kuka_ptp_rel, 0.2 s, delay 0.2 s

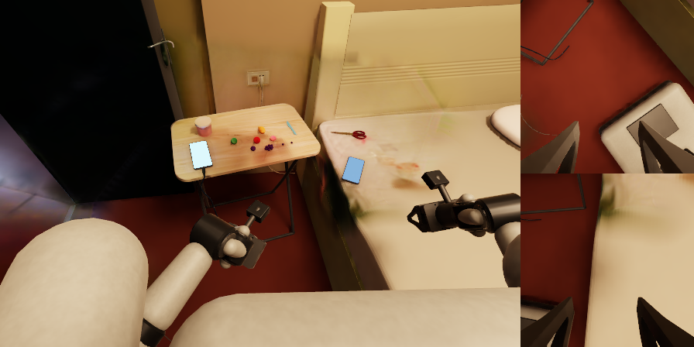R joints 22 42 23 -123 18 62 -29, 451 -386 114, 52 9 -85, 18 -98 1, 52. L joints 17 35 -26 -136 11 73 -1, 383 78 85, 36 -26 -90, -58 -82 0, 48. Torso joints 640. Base. Camera 62 61 702, 69 -2 -72, -2 -100 0

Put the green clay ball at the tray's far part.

R: GRIP(51.9)
L: GRIP(48.5)
SET_base({forward 9.7, left -1.2, turn_left 0.23})
